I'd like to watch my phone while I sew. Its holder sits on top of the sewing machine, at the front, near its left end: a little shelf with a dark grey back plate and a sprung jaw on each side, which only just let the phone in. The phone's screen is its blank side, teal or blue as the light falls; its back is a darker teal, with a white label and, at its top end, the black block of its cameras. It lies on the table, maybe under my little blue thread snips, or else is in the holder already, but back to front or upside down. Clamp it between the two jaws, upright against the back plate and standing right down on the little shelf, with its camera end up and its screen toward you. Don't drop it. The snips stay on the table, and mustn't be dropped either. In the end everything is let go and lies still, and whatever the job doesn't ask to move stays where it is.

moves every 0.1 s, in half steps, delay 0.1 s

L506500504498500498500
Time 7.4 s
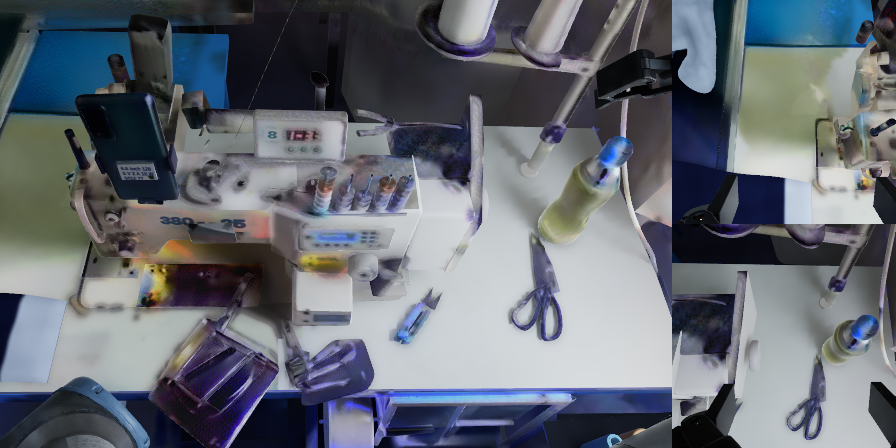C556 R590601360499588548600499505088 L395597348495587549600503505087

L525500510493500492500
L549498519485502487500
L576498527477502484500
L599498533469502482500
L619500534465502484500
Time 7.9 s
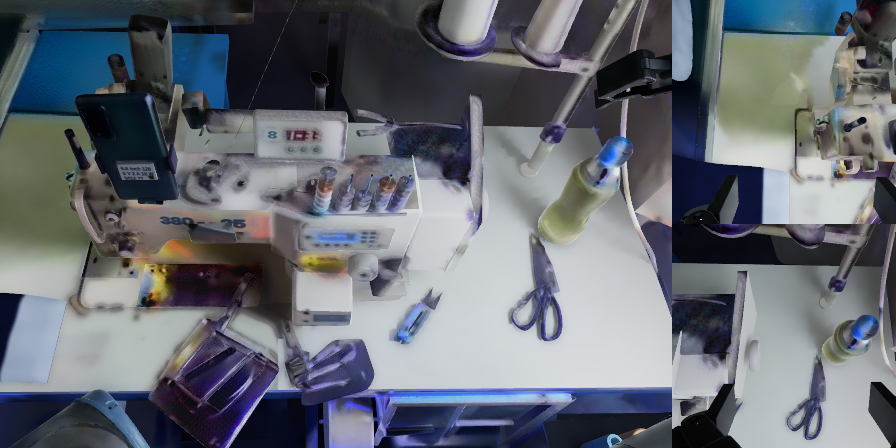C556 R590601360499588548600499505088 L405597351502592540600496504087

L633502531461502491500
L640504526460502497500
L642506520462502505500
L635508512467504508500
L621508503475504512500
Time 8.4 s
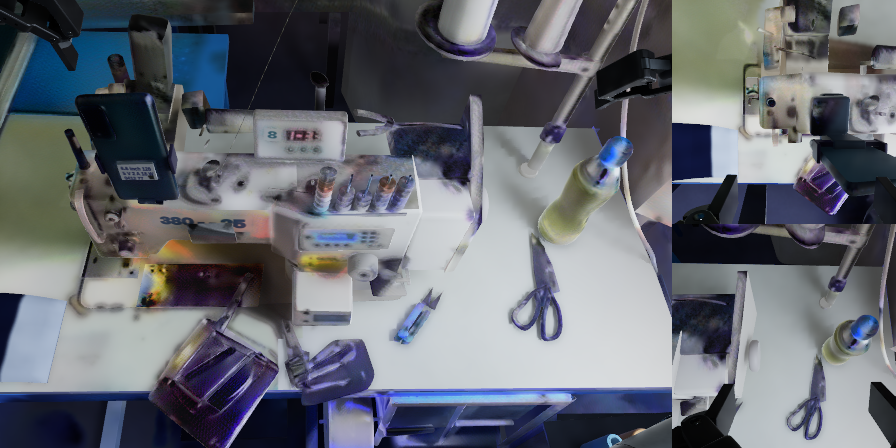C556 R590601360499588548600499505088 L438598357506599509600494504087

L594506499481502511500
L560504498489502509500
L526502500494500504500
L506502502
hold
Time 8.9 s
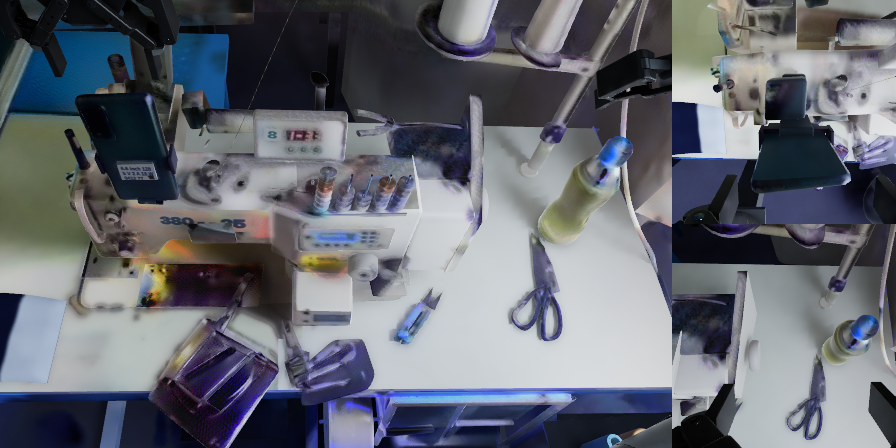C556 R590601360499588548600499505088 L451599357500600500600500504087

hold
hold
L498510494
L497520488500498500500
L497522486
L497522490
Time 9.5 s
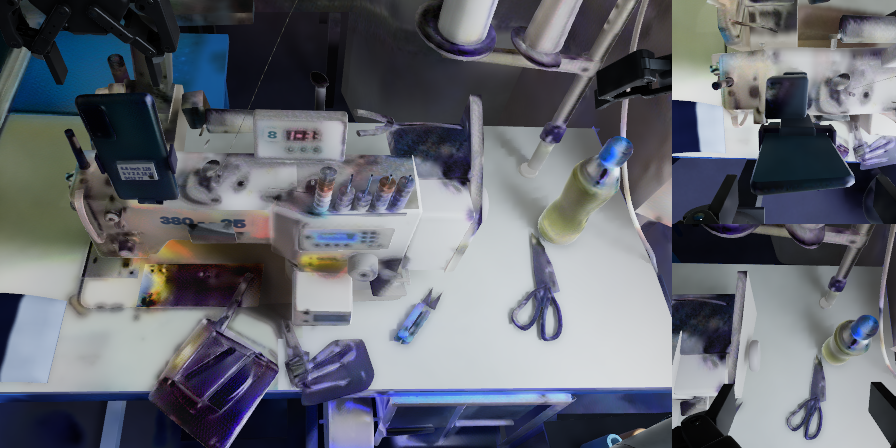C556 R590601360499588548600499505088 L451602356500600499600500504087

L497526492500498500500
L500524494
L500524496
L500526498
L500526498
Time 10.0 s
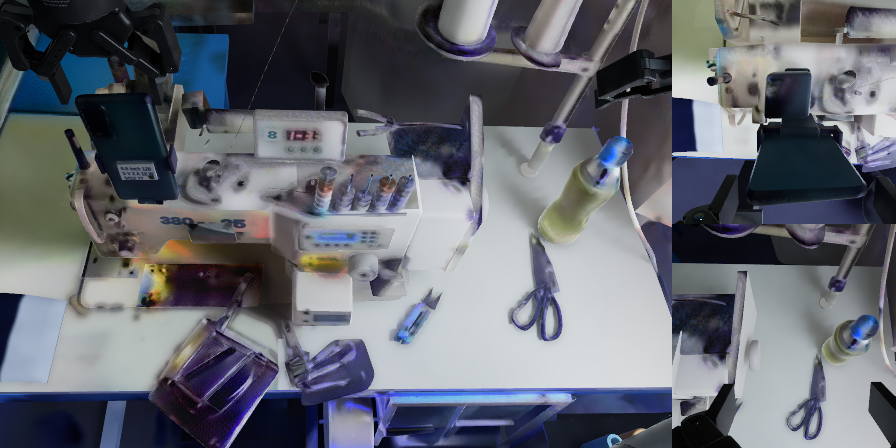C556 R590601360499588548600499505088 L450607355500600499600500505087

L500520500
L500514500
L500510498
L500506498
hold
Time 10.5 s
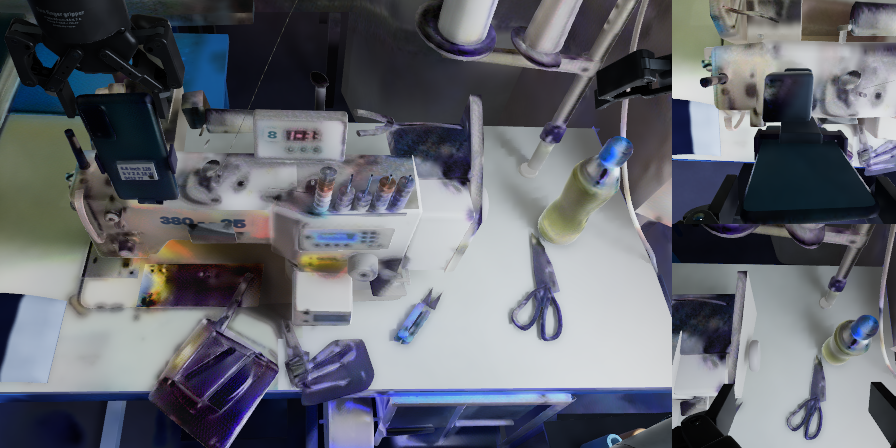C556 R590601360499588548600499505088 L450611355500600499600500505087

L500504500
L500502498500500500460
L500500498500500500460
L500500498500500500460
L500500498500500500460
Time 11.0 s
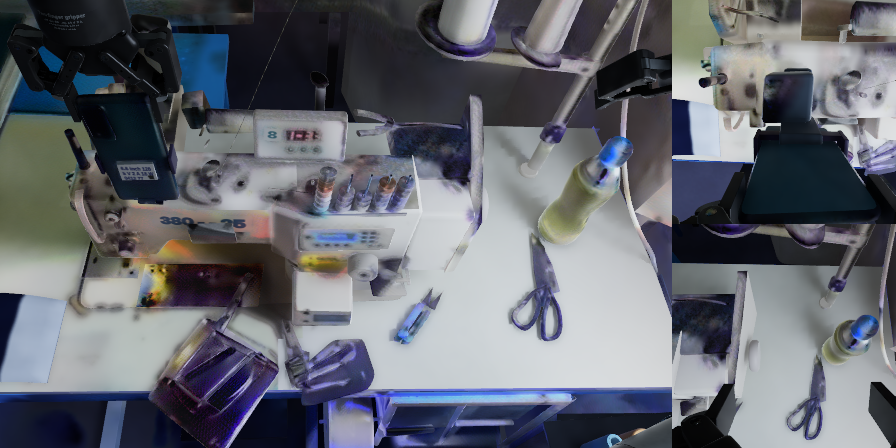C556 R590601360499588548600499505088 L450611355500600499600500505079

L500500498500500500460
L500500498500500500460
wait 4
L500488498
L500476498
L500456500
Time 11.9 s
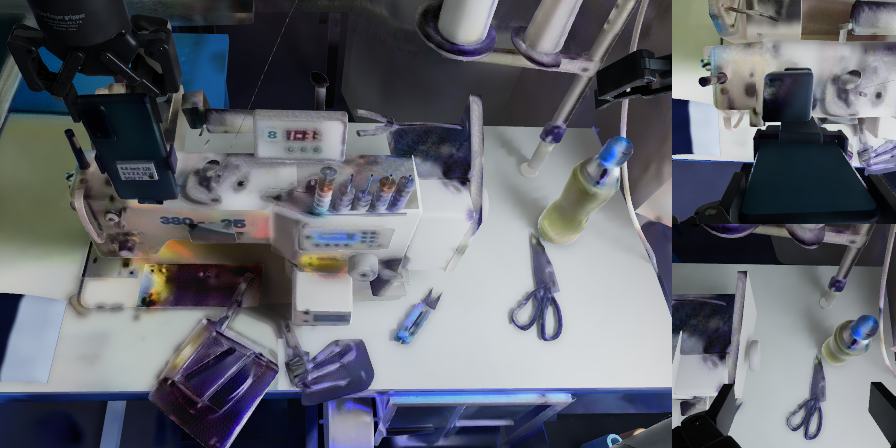C556 R590601360499588548600499505088 L450610355500600499600500505079

L500448500
L500436500
L500432500
L500430500
L500432498
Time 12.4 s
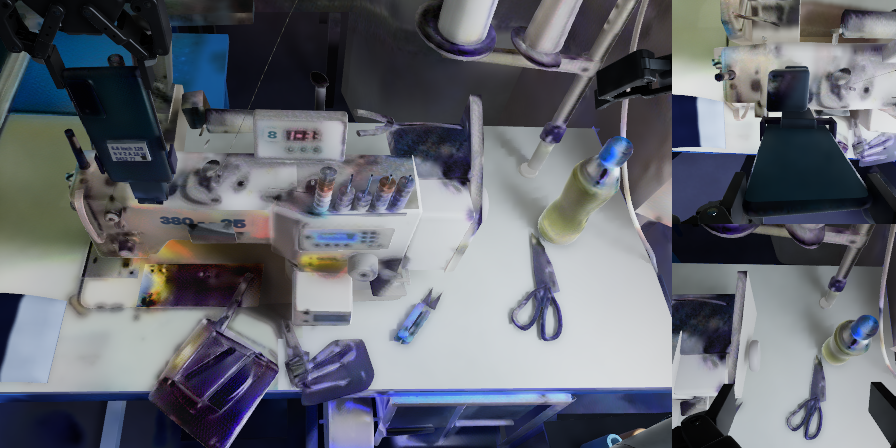C556 R590601360499588548600499505088 L450597355500600499600500505078

L500442494
L499450492502500500460
L500472496502500500460
L500488498500500500460
L500500500500500500460
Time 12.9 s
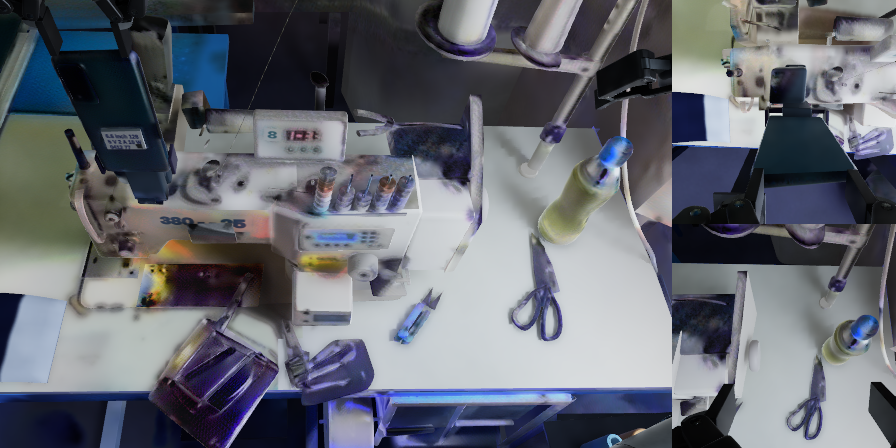C556 R590601360499588548600499505088 L450587354500600500600500505046

L500500500500500500460
L500500500500500500466
L500500500500500500482
L500500500500500500493
hold
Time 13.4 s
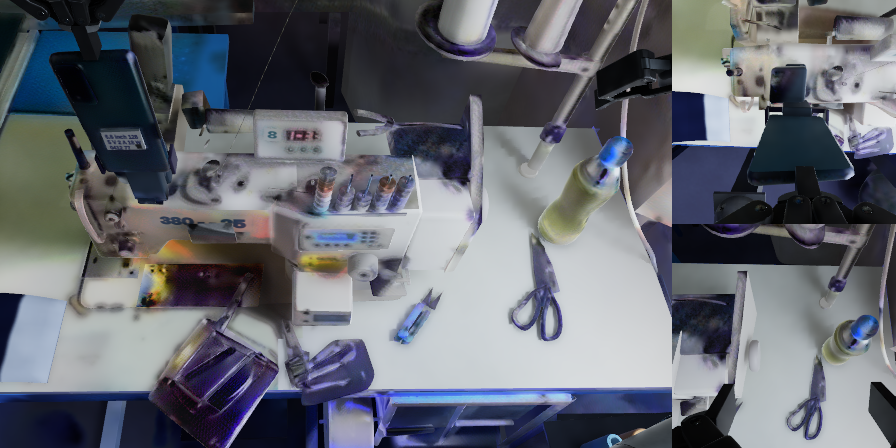C556 R590601360499588548600499505088 L450587353500600500600500505000

hold
hold
L500500500500500500540
L500500500500500500540
L500500500500500500540
L500500500500500500540
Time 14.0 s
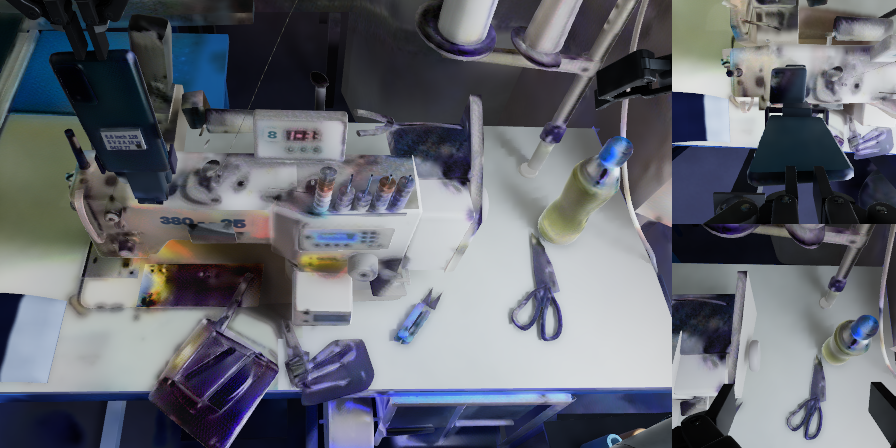C556 R590601360499588548600499505088 L450587354500600500600500505020

L500500500500500500540
L500500500500500500540
L500500500500500500536
L500500500500500500523
L500500500500500500510
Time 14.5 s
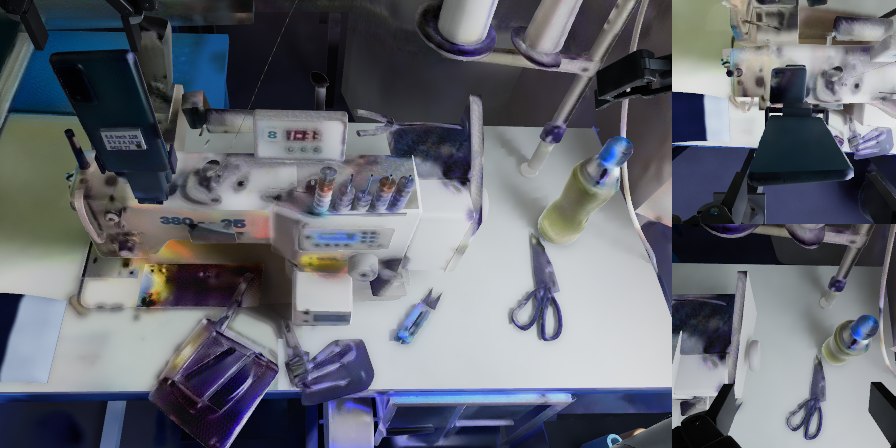C556 R590601360499588548600499505088 L450587354500600500600500505082

hold
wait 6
L498512500506500500500
L496524500510500501500
L496522498508500499500
L498520500
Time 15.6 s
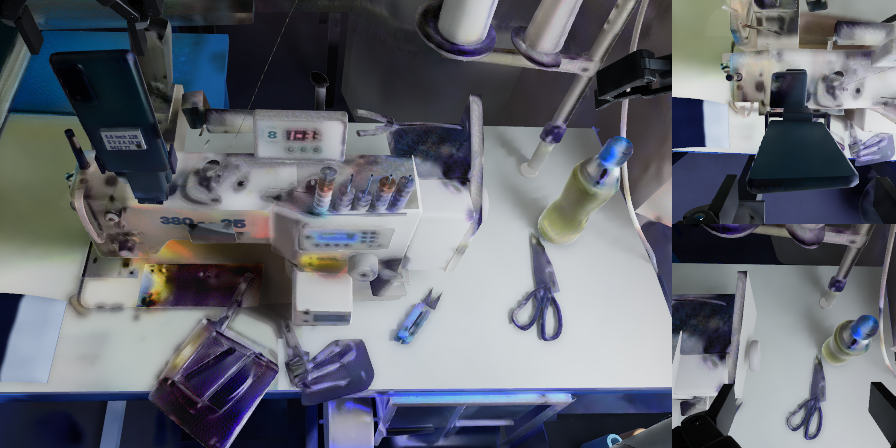C556 R590601360499588548600499505088 L450590354500600504600500505087

L500522500502500500500
L500524500
L500524500
L500526500
L500526500
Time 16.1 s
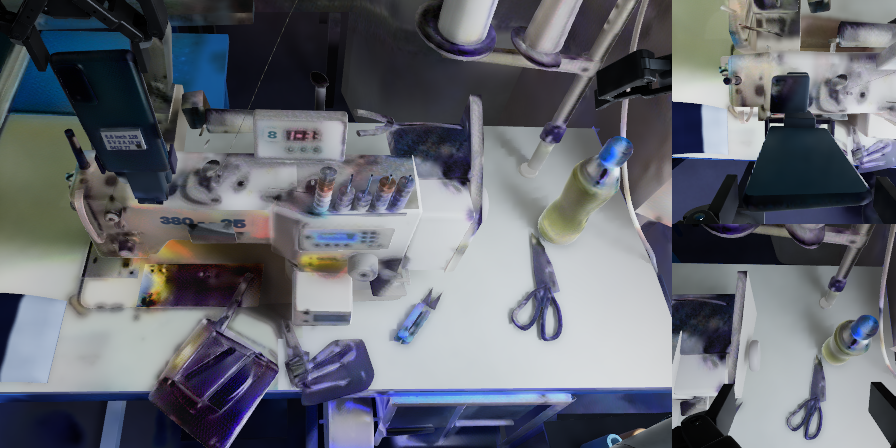C556 R590601360499588548600499505088 L450594354500600505600500505087

L500518500
L500514500
L500510500
L500508500
hold
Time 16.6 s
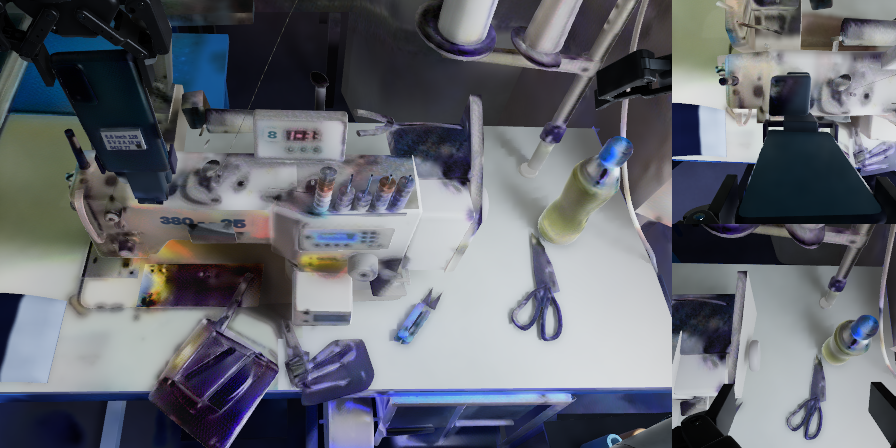C556 R590601360499588548600499505088 L450598354500600505600500505087

L500504500
L500500500500500500460
L500500498500500500460
L500500498500500500460
L500500498500500500460
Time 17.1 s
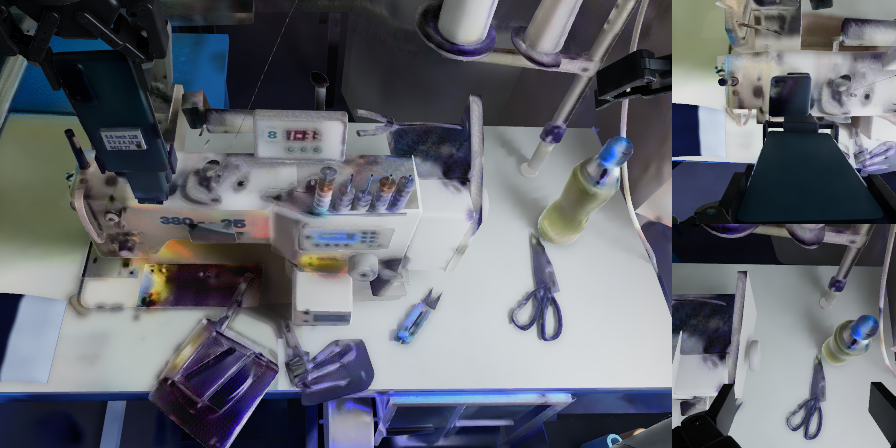C556 R590601360499588548600499505088 L450599354500600505600500505079

L500500500500500500460
L500500500500500500460
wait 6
L500494500
L500490500
L500484500
L500484500
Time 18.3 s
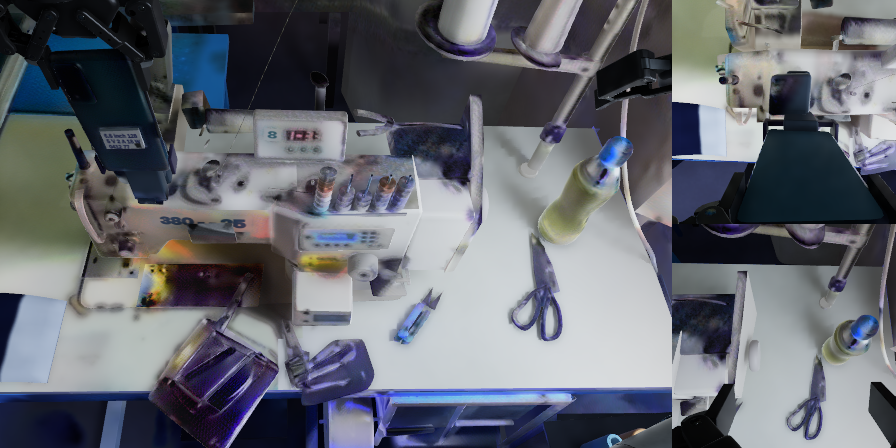C556 R590601360499588548600499505088 L450598354500600505600500505079

L500484500
L500486500
L500486502
L500486502
L500484502
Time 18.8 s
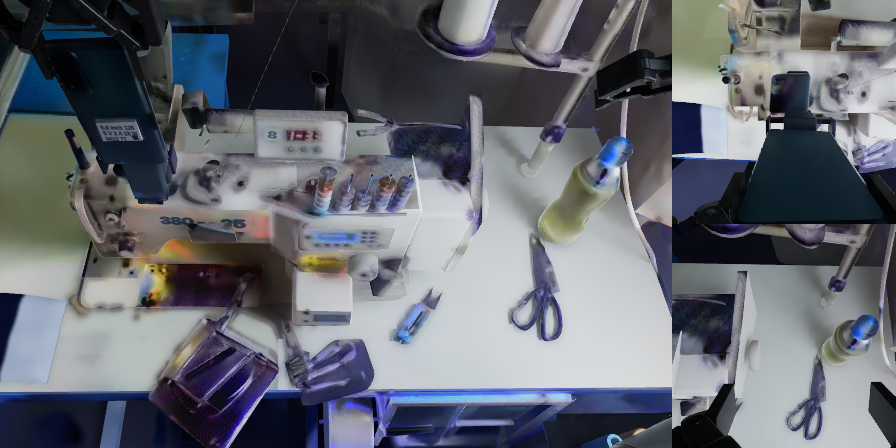C556 R590601360499588548600499505088 L450595354500600505600500505079

L500484500
L500478500
L500472498
L500478500
L500492500
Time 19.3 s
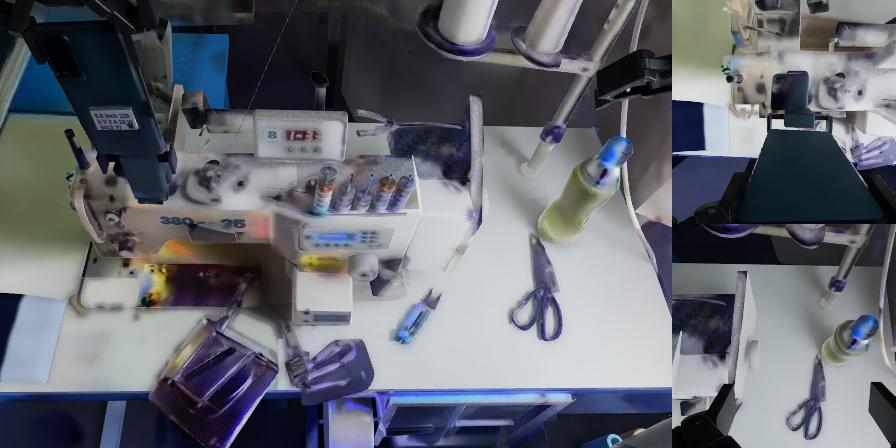C556 R590601360499588548600499505088 L450589353500600505600500505079

hold
hold
L500500502500528502490
L500500502500556502490
L500500502500598504490
L500500502498616506490
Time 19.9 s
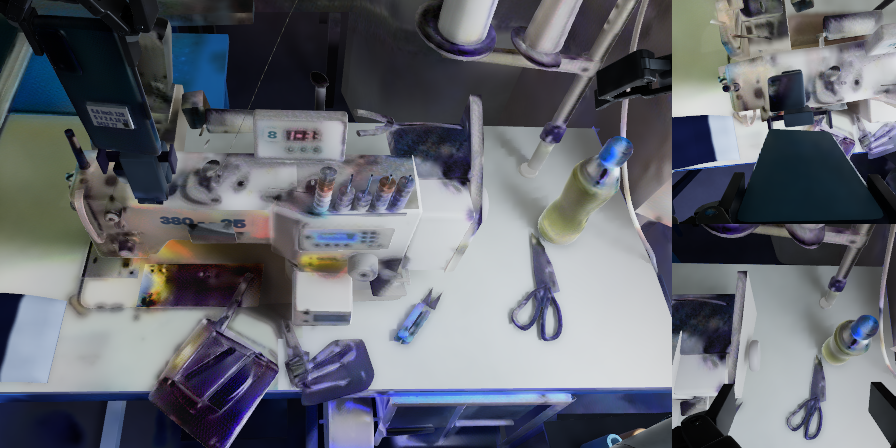C556 R590601360499588548600499505088 L450589353500600505597501476079

L500500500501630508490
L500500500499630508490
L500500500500632506490
L500500502498630506490
L500500502500630506490
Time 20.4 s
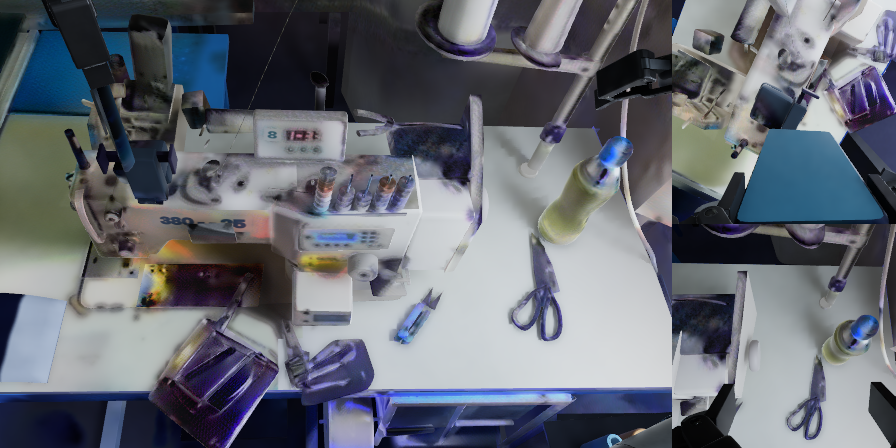C556 R590601360499588548600499505088 L450589353499600505538505408079

L500500502498630506490
L502500500500630506490
L502500500498630506490
L500500500500630506490
L500500500501630508490
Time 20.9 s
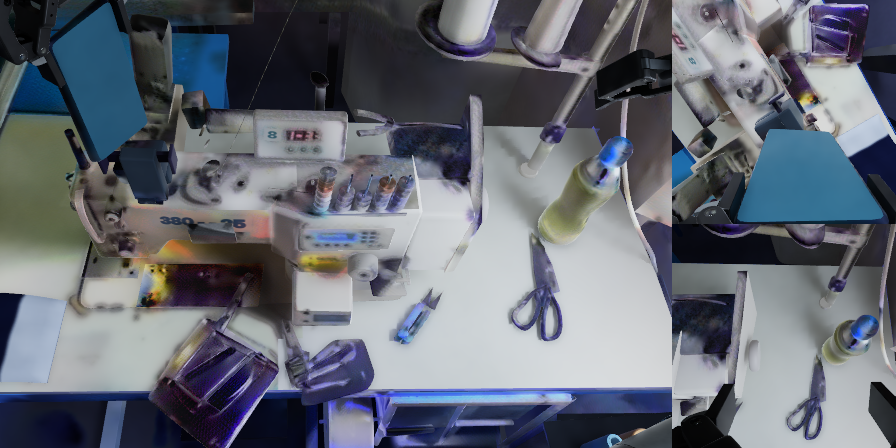C556 R590601360499588548600499505088 L450589353500600505432503427079

L500500500501630508490
L500500500501628508490
L500500500498580504490
L500500500500534500490
hold
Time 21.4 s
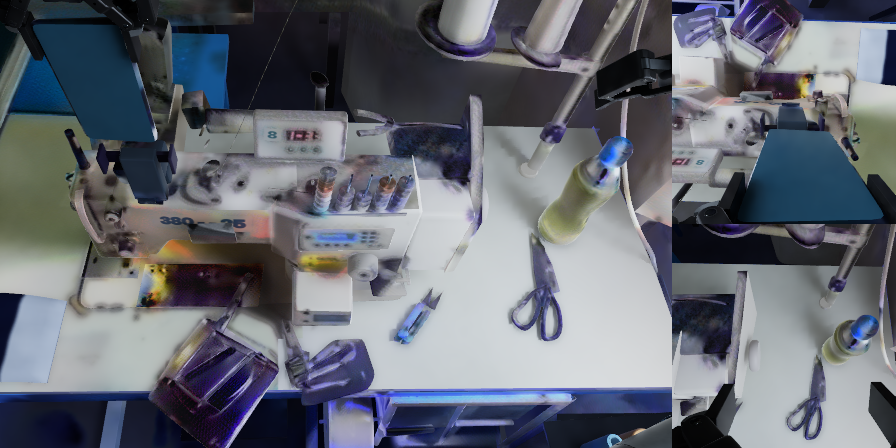C556 R590601360499588548600499505088 L450589353499600505400500495079

hold
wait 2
L504502494
L505506488504500500490
L505506486
L505506486506500498490
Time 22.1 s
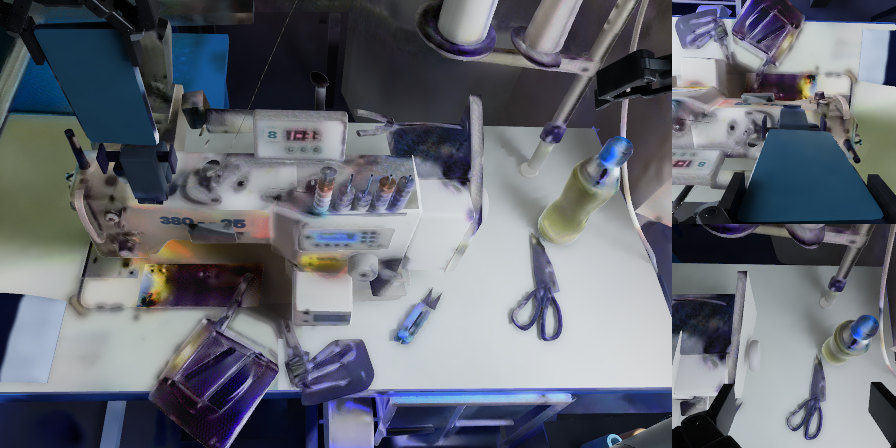C556 R590601360499588548600499505088 L450590352500600506400500495079

L505506486506500498490
L505506486
L503508490504500498490
L503512492
L502520496
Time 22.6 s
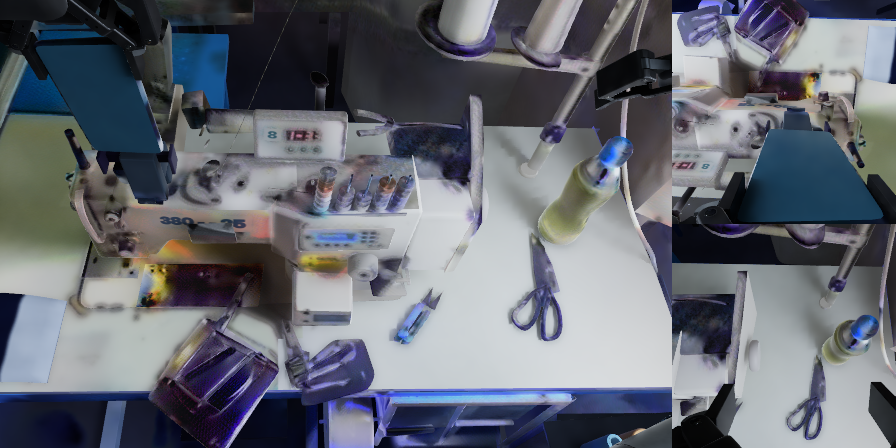C556 R590601360499588548600499505088 L451592349502599510400502495079

L502522500
L500516502
L500514502
L500516502
L500516502
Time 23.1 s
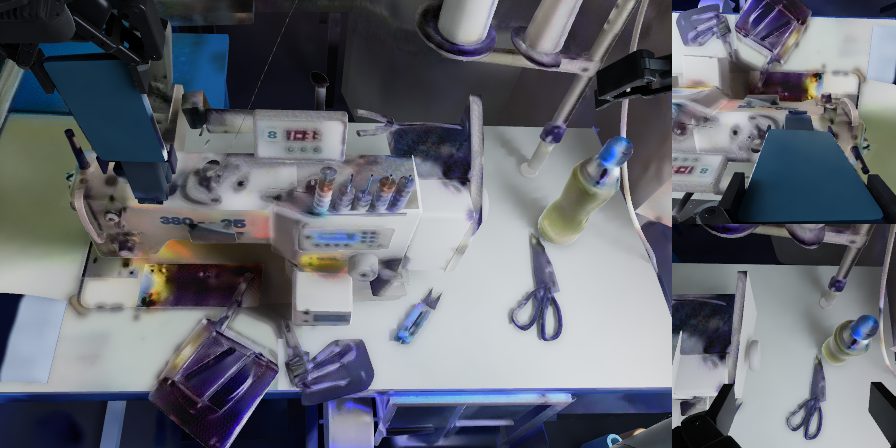C556 R590601360499588548600499505088 L451596349502599510400502495079

L500516502
L500518502
L500518500
L500500500
L500500500
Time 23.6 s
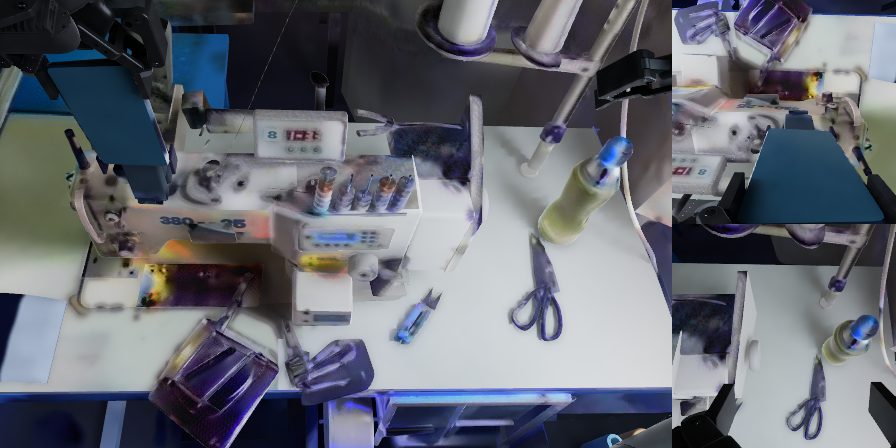C556 R590601360499588548600499505088 L451598349502599511400502495079

L500490500
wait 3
L500502500
L500504500
L500504500
L500506500
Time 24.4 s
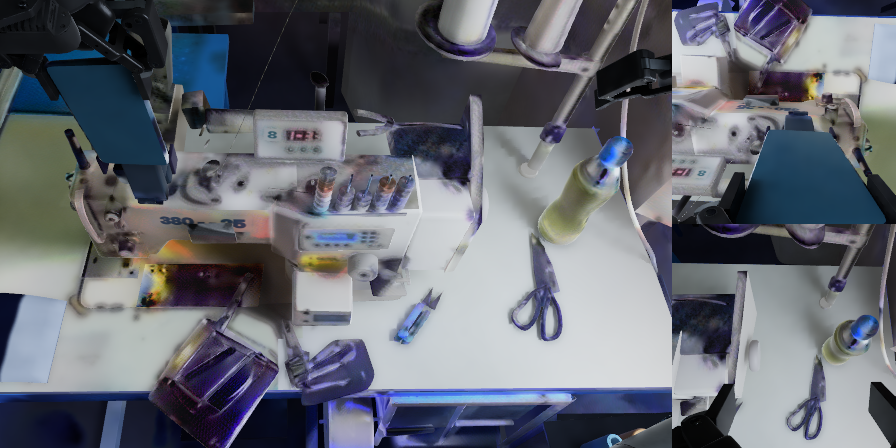C556 R590601360499588548600499505088 L451597349502599510400503495079

L500506500
L500506498
L500508498
L500508498
L500510498
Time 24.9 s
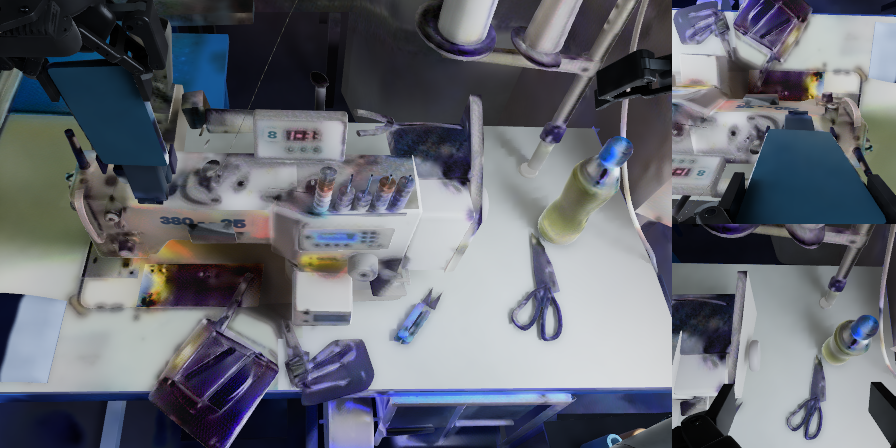C556 R590601360499588548600499505088 L451598349502599511400502495079

L500506498
L500506498
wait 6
L500512500
L500520500502500500490
L500518500
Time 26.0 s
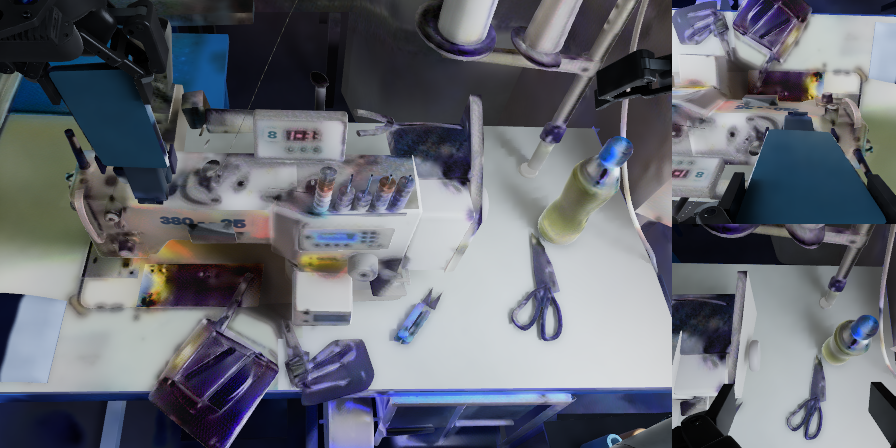C556 R590601360499588548600499505088 L451600350502599511400502495079

L502516500
L502518502
L502518502
L502518500
L502518500
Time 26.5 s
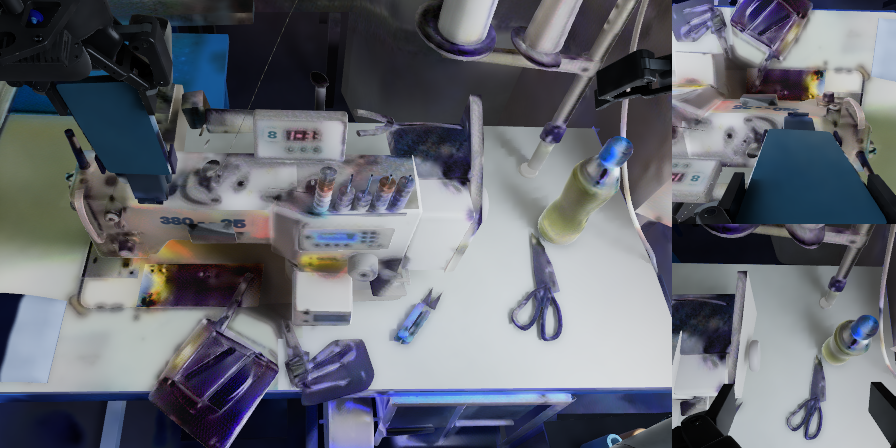C556 R590601360499588548600499505088 L451603350502599512400502495079

L502518500
L502516500
L502520500
L502518500
L502518500
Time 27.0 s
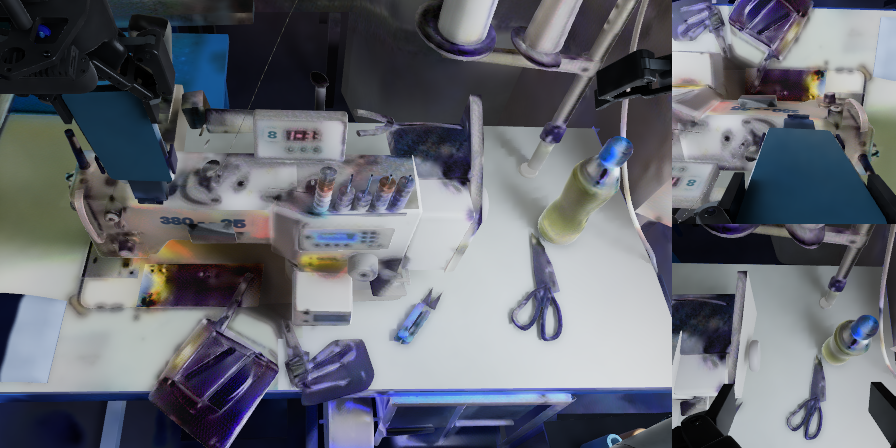C556 R590601360499588548600499505088 L451607350502599512400502495079

L500518500
L502518500
L502516500
L502514500
L502518500
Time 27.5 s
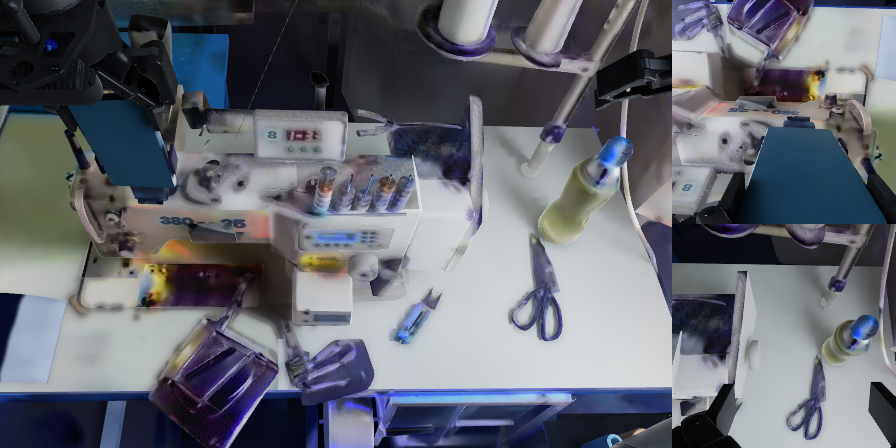C556 R590601360499588548600499505088 L451610351502599512400502495079

L502512500
L502512500
L502512500
L502514500
L502512498
